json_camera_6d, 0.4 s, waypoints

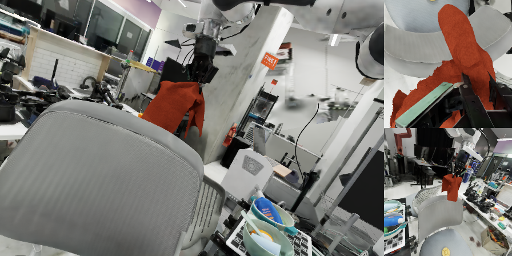R 15 -133 659, -21 96 16, 68 27 -68, 22. Camera 507, 40 -89 -23
{"arm": {"position": [0.015, -0.133, 0.659], "rotation": [0.697, 0.032, 0.716, 0.685, 0.266, -0.679], "gripper": 0.022}}

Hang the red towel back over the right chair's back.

{"arm": {"position": [-0.041, -0.013, 0.667], "rotation": [0.655, 0.038, 0.755, 0.723, 0.260, -0.640], "gripper": 0.000}}
